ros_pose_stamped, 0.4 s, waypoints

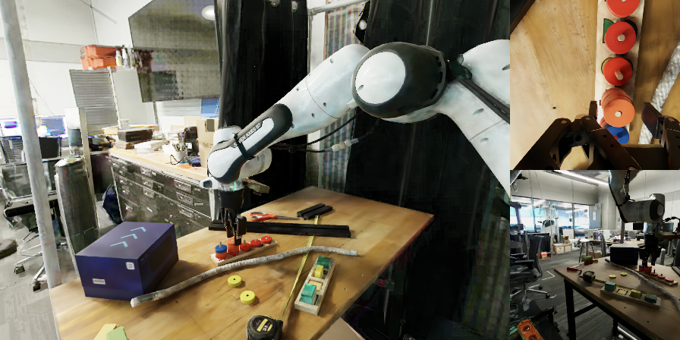R 706 0 60, 0 0 -100, -97 24 0, 49. Camera 93 461 471, 71 -65 -25, -68 -73 -5
pose: {position: {x: 0.7056, y: -0.0001, z: 0.0596}, orientation: {x: 0.617, y: -0.787, z: 0.000, w: 0.002}}
gripper: {position: 0.0494}

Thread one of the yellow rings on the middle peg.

pose: {position: {x: 0.6947, y: 0.0101, z: 0.0796}, orientation: {x: 0.621, y: -0.784, z: -0.001, w: 0.001}}
